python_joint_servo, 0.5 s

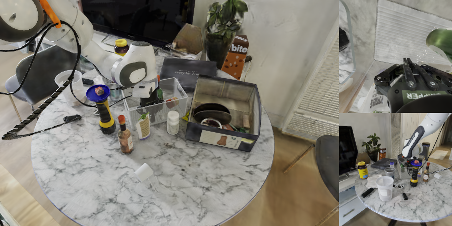R joints 22 53 -23 -95 17 143 104, 653 -2 19, -4 -13 -99, 94 -34 0, 7. Camera 133 -467 742, 58 41 -70, 60 -80 2
arm.servo_j([0.391, 0.924, -0.393, -1.656, 0.303, 2.491, 1.808])
arm.gripper.move(0.007)

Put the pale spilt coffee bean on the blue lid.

arm.servo_j([0.382, 0.895, -0.370, -1.680, 0.303, 2.494, 1.806])
